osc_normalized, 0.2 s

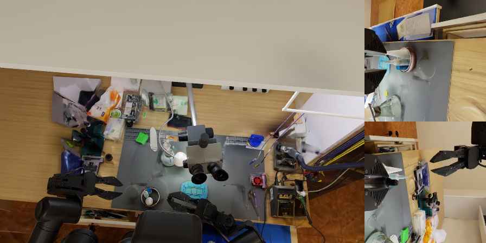R 248 11 104, 29 91 -28, 95 -30 0, 18. L 257 225 152, 8 -69 -72, 99 11 0, 28. Camera 47 -31 1275, 43 2 -90, 9 -100 2

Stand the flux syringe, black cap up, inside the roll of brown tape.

[0.063, 0.209, -0.005, 0.003, 0.010, -0.005, 1.00, 0.000, 0.000, 0.000, 0.000, 0.000, 0.000, 0.48]
